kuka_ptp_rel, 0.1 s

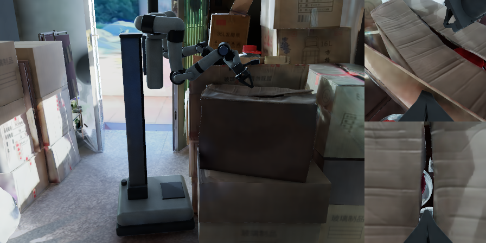R joints 8 -8 15 -137 -2 89 9, 515 -304 972, 58 -26 -77, -41 -91 1, 0. L joints -6 38 -36 -137 22 39 -14, 458 -73 1021, 44 -80 -40, -88 -48 0, 0. Torso joints 709. Base. Camera -62 -1870 1370, 13 93 -34, 99 -14 0

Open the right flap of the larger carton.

L: PTP_REL {A1 0.00, A2 0.11, A3 0.00, A4 0.00, A5 0.00, A6 0.00, A7 0.00}
